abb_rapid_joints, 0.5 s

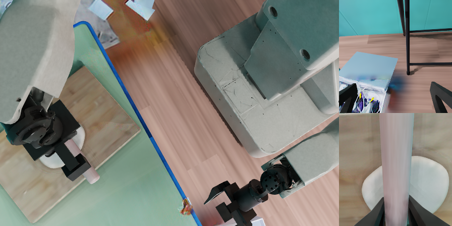R joints -87 -30 92 79 0 -41 84, 675 -67 47, 1 0 -100, 99 12 1, 27. L joints -23 9 1 -112 2 37 -1, 471 280 -231, 78 6 -62, -2 -99 -13, 89. Torso joints -520. Base. Camera 537 137 763, -11 -17 -98, -85 53 0
T_ROB_R: MoveAbsJ [-86.5,-30.1,91.8,78.6,-0.3,-41.5,84.3], vmax, fine, tool0;
T_ROB_R: g_MoveTo 26.6;
T_ROB_L: MoveAbsJ [-23.1,9.0,1.2,-111.6,1.9,37.3,-1.3], vmax, fine, tool0;
T_ROB_L: g_MoveTo 89.4;
Set_torso [-520.0];
Set_base [0.0,0.0,0.0];

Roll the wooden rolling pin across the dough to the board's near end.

T_ROB_R: MoveAbsJ [-86.5,-35.7,91.8,90.1,-0.2,-47.1,83.9], vmax, fine, tool0;
T_ROB_R: g_MoveTo 11.6;
Set_base [-0.3,0.0,0.0];
